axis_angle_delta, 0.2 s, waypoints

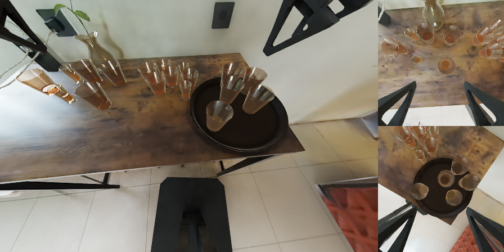R 457 -149 239, 27 21 -94, 62 -79 0, 99. L 463 397 222, 39 2 -92, 5 -100 0, 99. Base. Camera 216 26 327, 50 1 -86, 2 -100 0

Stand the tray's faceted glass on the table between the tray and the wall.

right rotation: 0.42 0.89 -0.17 0.1
base: 1.0 -0.1 -0.1
